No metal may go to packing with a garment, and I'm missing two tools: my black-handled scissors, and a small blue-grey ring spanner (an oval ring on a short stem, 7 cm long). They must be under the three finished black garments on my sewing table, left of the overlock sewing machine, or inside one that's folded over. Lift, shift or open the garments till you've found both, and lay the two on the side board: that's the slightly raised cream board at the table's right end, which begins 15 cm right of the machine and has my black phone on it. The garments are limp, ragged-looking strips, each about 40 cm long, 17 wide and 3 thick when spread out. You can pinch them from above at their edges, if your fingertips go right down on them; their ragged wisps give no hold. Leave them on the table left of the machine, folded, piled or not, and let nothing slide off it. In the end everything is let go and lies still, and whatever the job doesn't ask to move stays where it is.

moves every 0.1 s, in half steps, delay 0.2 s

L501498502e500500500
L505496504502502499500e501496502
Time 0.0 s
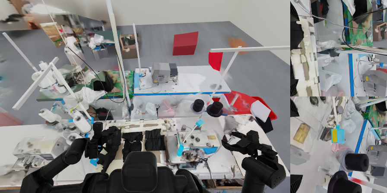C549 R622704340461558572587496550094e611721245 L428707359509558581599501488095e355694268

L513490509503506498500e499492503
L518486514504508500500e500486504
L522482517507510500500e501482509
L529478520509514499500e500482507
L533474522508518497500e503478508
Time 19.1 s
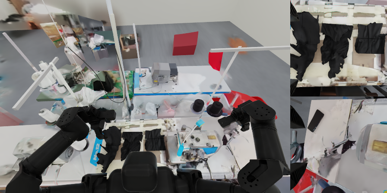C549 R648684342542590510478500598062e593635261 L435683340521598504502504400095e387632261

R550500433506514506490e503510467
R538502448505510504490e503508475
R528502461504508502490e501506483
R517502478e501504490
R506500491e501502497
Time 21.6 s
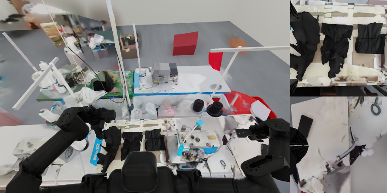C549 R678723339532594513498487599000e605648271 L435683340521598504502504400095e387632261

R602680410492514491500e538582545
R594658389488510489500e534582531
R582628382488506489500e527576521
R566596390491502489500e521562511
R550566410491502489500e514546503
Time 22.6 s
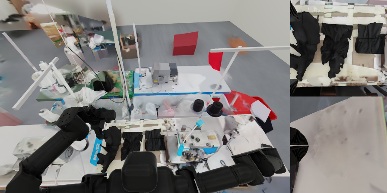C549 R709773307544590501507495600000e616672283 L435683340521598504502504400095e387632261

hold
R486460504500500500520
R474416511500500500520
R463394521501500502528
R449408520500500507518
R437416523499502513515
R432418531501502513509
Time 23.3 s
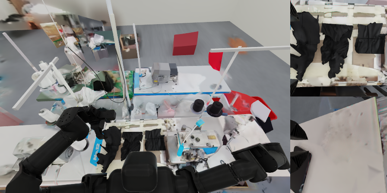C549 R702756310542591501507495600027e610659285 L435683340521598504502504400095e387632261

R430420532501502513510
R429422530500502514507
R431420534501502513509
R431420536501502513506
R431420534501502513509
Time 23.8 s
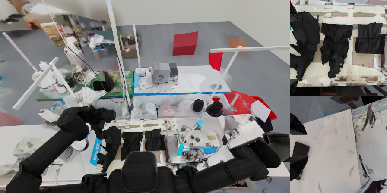C549 R684735318531595501510496599041e601645284 L435683340521598504502504400095e387632261

R431420534501502513507
R459452521500500507505
R486484508
hold
hold
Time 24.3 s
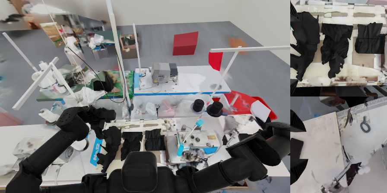C549 R672720324523597501512496599050e595638284 L435683340521598504502504400095e387632261

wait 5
R505504497e500500500
R517510489499502494500e500500500
R535516476497502488500e498498501
R545522467496502482500e497498502
R560524456494500475500e495496503
R566524451492494472500e496498505
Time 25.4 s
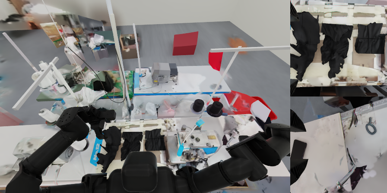C549 R680724319533594498512498599050e595638284 L435683340521598504502504400095e387632261

R573520447491488470500e497498507
R573514452491480468500e495498508
R572506460490470466500e494496506
R557504474488462470500e494496506
R540506492489454474500e495498508
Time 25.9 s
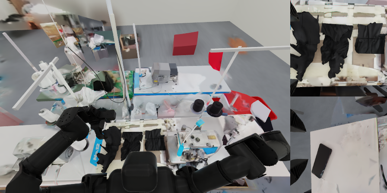C549 R697727309557582500496503600050e594638285 L435683340521598504502504400095e387632261

R520508509490444480500e494496509
R495516522490438488500e494498509
R470524531490436495500e494498506
R443534538492434503500e494498506
R421540536492436510500e495498508
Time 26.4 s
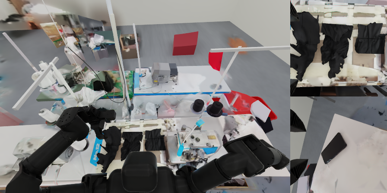C549 R700730314563573527447515583050e593637287 L435683340521598504502504400095e387632261

R405544526492438514500e495498508
R400542520493444516500e494498506
R404538508492452517500e496498505
R413530505493460516500e496498505
R435520498497472514500e498500504
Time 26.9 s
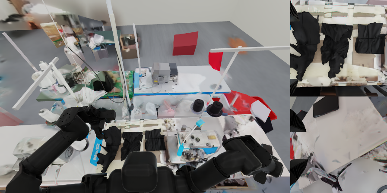C549 R676741322531581549410509542050e592636288 L435683340521598504502504400095e387632261

R460512497498484508500e498500501
R486504497e498500501
hold
hold
hold
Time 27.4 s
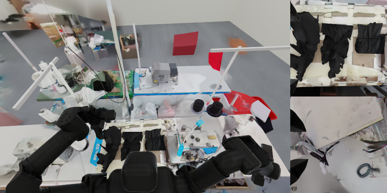C549 R667744322519584551404504529050e591637289 L435683340521598504502504400095e387632261

hold
R499506498496496498500e501504509
R491528501486480492500e504514528
R479558501473460491500e508530554
R461586498465446493500e512548572
R446602489462438496500e512562580
R430608475464438503500e513568577
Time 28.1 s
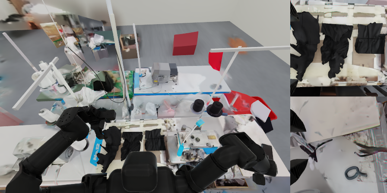C549 R662754322512590541401512502050e592642297 L435683340521598504502504400095e387632261

R423602463469444510500e514570564
R431582458477456512500e513560546
R456550471486472508500e508540528
R484522486493490504500e505518511
R500504500
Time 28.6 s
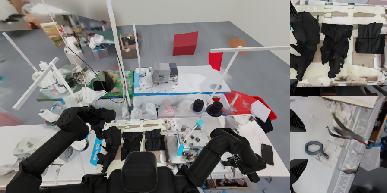C549 R645775314491598519410501457050e595655311 L435683340521598504502504400095e387632261

hold
hold
hold
R503502501
R504502500
R506502499
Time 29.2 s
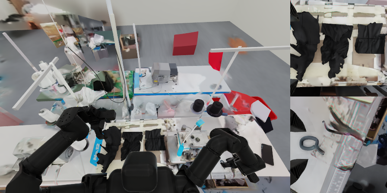C549 R645776314491598519410500457050e595657312 L435683340521598504502504400095e387632261

R507504496
R507504496
R505502497
R503504498
R502506499
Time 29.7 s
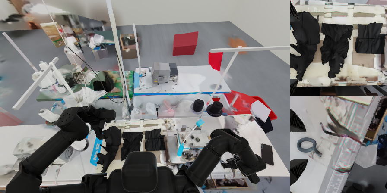C549 R646777313491598519410500457050e596658311 L435683340521598504502504400095e387632261

R500508500
R499508503
R499508503
R501504502
R501504502
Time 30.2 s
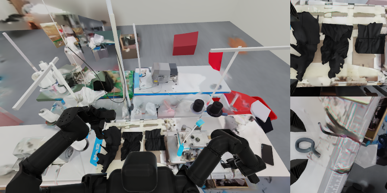C549 R646778313491598519410500457050e597659311 L435683340521598504502504400095e387632261

R501506502
R501508502
R501508502
R501508502
R501504502
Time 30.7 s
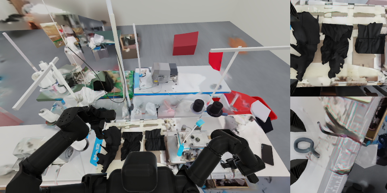C549 R646780314491598519410500456050e597659312 L435683340521598504502504400095e387632261

R500504500
R501506502
R501508502
R501508502
R501508502
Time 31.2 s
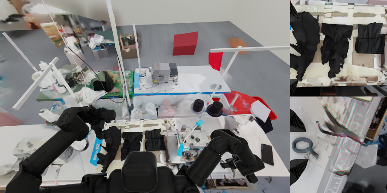C549 R646781314490598519410500456050e598660312 L435683340521598504502504400095e387632261

R501506502
R501506502
R501506502
R501506502
R500500500
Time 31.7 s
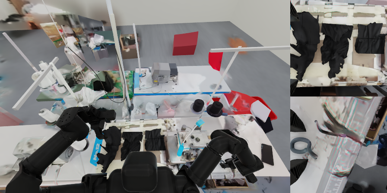C549 R646782314491598519410500456050e598661312 L435683340521598504502504400095e387632261

R500500500
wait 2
R502494499
R501490497
R501492497
R500496500
R500498500500500500460
R500498500500500500460
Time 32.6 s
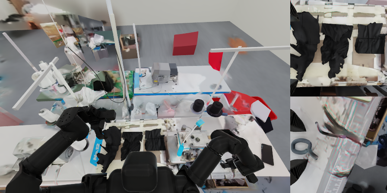C549 R646781314491598519410500457047e598660312 L435683340521598504502504400095e387632261

R500498500500500500460
R500498500500500500474
R500500500500500500474
R500500500500500500474
hold
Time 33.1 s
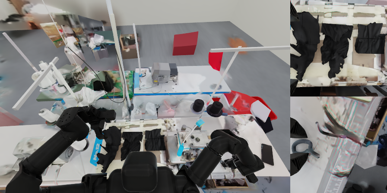C549 R646781314491598519410500457027e597659311 L435683340521598504502504400095e387632261

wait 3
R504466495
R506430491
R519414493
R525418491
R531418493
R535416495
R522450498
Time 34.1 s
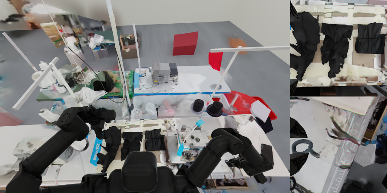C549 R650760311490598518410499457027e594651309 L435683340521598504502504400095e387632261

R510484501
hold
hold
R509502504501502497490e502502499
R533504508503508493490e508508497
R566508515506518487490e517514494
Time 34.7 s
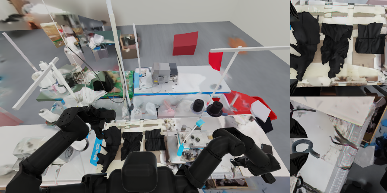C549 R654756311492598519409501458027e594649306 L435683340521598504502504400095e387632261

R593512517507528481490e524522492
R612512520508536479490e528528492
R623512515510544478490e533534489
R627512510514550477490e536538487
R623514501516556480490e539542483
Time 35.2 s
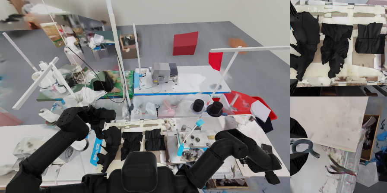C549 R681758315517595525402520491027e600655304 L435683340521598504502504400095e387632261

R613518493517560485490e539546480
R596522487518560491490e537546479
R577526483520560494490e536546478
R557532478519558500490e530544476
R538534481520554506490e528544477
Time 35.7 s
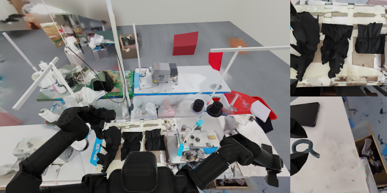C549 R704763311539589524413527542027e607664299 L435683340521598504502504400095e387632261

R522534486520548509490e524540478
R510534489516542511490e521534480
R502528496514534510490e515530483
R500520500511524507490e511522488
R501512502508512505490e507512493
